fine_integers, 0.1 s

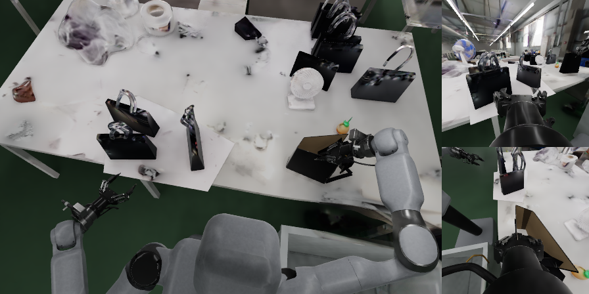R 524 -318 225, 5 55 -83, 99 -11 -1, 6. L 297 450 175, 89 -36 -29, -37 -93 1, 88. Camera -3 -5 1269, 43 8 -90, 19 -98 0
52445,-31759,22507,-20002,-17787,-5945,622,29672,45016,17511,23142,-4402,17057,8780

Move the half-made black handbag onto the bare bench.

53239,-36466,22995,-21529,-16369,-6562,0,29673,45017,17511,23142,-4402,17057,8780
